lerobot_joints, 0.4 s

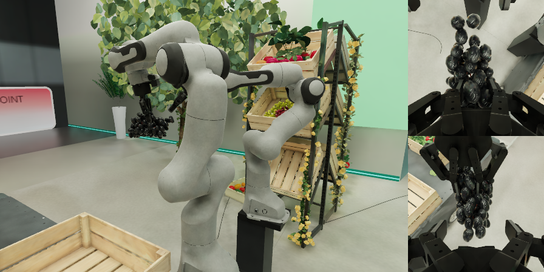R joints 46 -57 -12 -151 -14 135 -38, 350 -41 512, 53 38 -76, 57 -82 -1, 85. L joints -18 -10 -4 -105 -11 88 79, 420 30 474, -17 -12 -98, -57 82 0, 33. Camera -402 831 625, 54 -82 -20, -84 -55 0
{"right_j1.pos": 45.8, "right_j2.pos": -57.0, "right_j3.pos": -12.1, "right_j4.pos": -150.6, "right_j5.pos": -14.0, "right_j6.pos": 134.6, "right_j7.pos": -38.5, "right_grip.pos": 100, "left_j1.pos": -17.8, "left_j2.pos": -10.2, "left_j3.pos": -4.1, "left_j4.pos": -104.6, "left_j5.pos": -10.8, "left_j6.pos": 87.6, "left_j7.pos": 78.5, "left_grip.pos": 39}

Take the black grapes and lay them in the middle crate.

{"right_j1.pos": 45.7, "right_j2.pos": -51.6, "right_j3.pos": -12.8, "right_j4.pos": -152.1, "right_j5.pos": -14.7, "right_j6.pos": 141.3, "right_j7.pos": -37.6, "right_grip.pos": 100, "left_j1.pos": -17.7, "left_j2.pos": -10.3, "left_j3.pos": -4.1, "left_j4.pos": -104.7, "left_j5.pos": -10.8, "left_j6.pos": 87.6, "left_j7.pos": 78.5, "left_grip.pos": 0}
